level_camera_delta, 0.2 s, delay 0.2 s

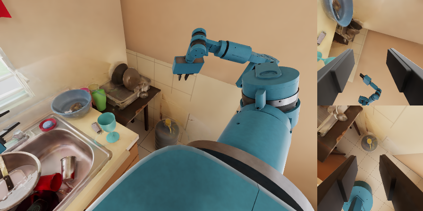R 153 494 727, -4 93 37, 99 0 11, 30. L -502 415 334, 20 17 96, -22 -95 21, 45. Base. Head -50 45. Camera 765, 2 71 71, 100 -3 0

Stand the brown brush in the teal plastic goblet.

R500500500500500500500 L500500500500500500501 B506508522
